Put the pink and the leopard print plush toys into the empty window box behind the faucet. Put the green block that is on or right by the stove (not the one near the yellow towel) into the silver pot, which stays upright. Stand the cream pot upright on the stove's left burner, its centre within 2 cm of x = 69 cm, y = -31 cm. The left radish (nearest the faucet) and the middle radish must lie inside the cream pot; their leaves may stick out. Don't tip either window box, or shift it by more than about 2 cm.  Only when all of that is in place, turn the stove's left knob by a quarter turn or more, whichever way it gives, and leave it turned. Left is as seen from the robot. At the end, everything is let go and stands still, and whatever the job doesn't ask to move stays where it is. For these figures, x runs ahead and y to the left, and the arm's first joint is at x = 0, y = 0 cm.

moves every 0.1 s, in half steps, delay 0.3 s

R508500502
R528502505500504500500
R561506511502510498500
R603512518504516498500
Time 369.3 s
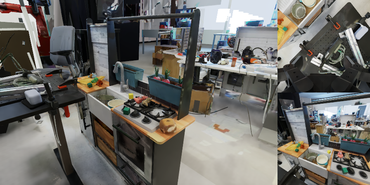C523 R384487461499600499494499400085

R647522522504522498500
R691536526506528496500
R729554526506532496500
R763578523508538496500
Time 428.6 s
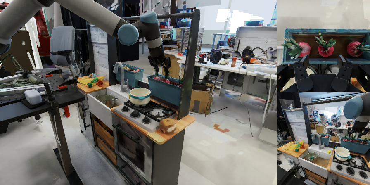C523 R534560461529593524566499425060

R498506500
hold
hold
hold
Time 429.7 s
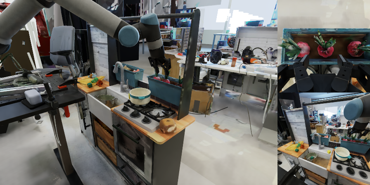C523 R535562461528593524566499425060

R516540509
R516542511
R514546511
R515546513498500502500
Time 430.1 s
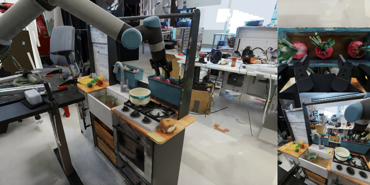C523 R537566461526594523566500425060

R512538511
R512538511
R513538513
R511540514
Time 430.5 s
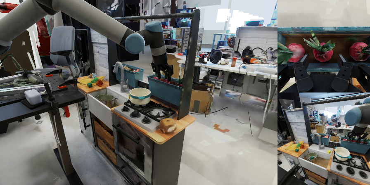C523 R538571461525594522566500425060

R508532512500500500460
R506522510500500500460
R504514508500500498460
R502506506
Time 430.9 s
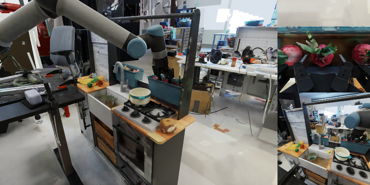C523 R540575462524595522566500425060

R502502506500500498460
R500502506500500500460
R498504506500500500460
R498504506500500500460
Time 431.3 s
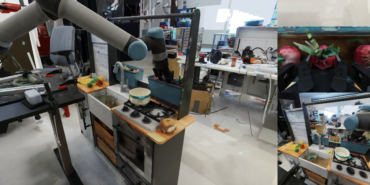C523 R540577463525594522566500425044

R500502504
hold
hold
hold
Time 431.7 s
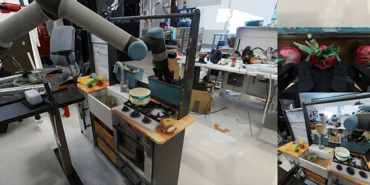C523 R540577463525594522566499425044

R498476500502500498490
R500450500504500496490
R494412498508500492490
R490378496509500488490
R459372486511500486490
R431376475511500484490
R431404475509500488490
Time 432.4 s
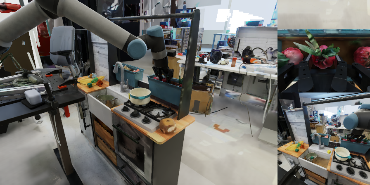C523 R540574464526594523566500425044

R443430478508500490490
R459452482506500494490
R473466487504500494490
R484474489
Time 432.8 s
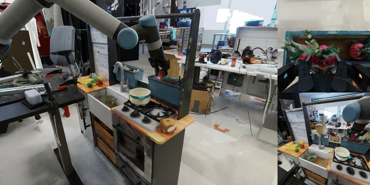C523 R534561462531591527566499425044

R488478491
R492480490
R494480490
R494480490
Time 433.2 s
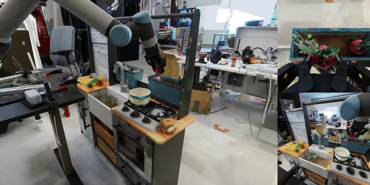C523 R530558461533590528566500425044

R494480490
R496482490
R496482492
R496482492
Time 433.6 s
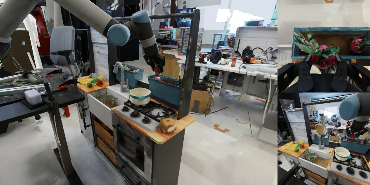C523 R528557461533590529566499425044

R496482492
R496482492502500496490
R496482492
R496482490
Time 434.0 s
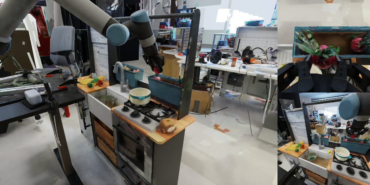C523 R527557461533590529566499425044

R496482492
R498482492
R500484492
R500484492
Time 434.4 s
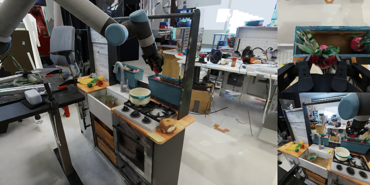C523 R526556461534589529566499425044

R502486494
R502486494
R502490496
R502494498
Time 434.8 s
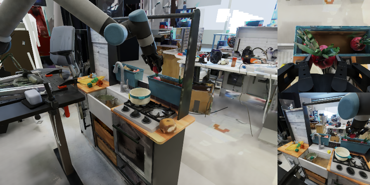C523 R526556460534589529566499425044

hold
hold
hold
hold
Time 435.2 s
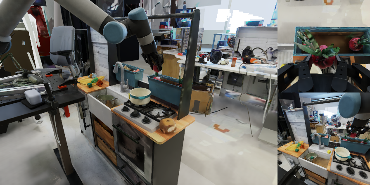C523 R526554460535589529566499425044

R478538507500500502490
R429616517496500506490
R375684525494500508490
R383672525494500508490
R379664523494500508490
R413614516496500506490
R440576511
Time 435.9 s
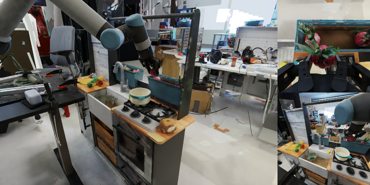C523 R520564461534590528566499425044

R462546508
R478528505
R486520505
R492514504
